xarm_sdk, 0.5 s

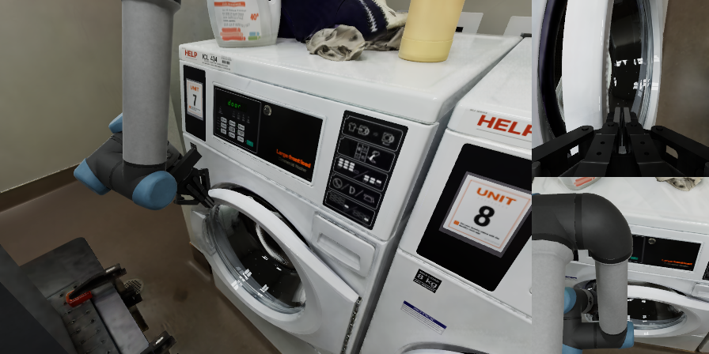R 452 114 -353, 37 -33 -87, -93 -16 -33, 1. Camera 140 -415 140, 59 57 -57, 68 -73 -3
arm.set_servo_cartesian([452.3, 113.7, -353.4, -159.0, -21.8, -88.0])
arm.set_gripper_position(10)

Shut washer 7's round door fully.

arm.set_servo_cartesian([483.1, 115.5, -349.4, -156.3, -22.1, -90.0])
arm.set_gripper_position(3)
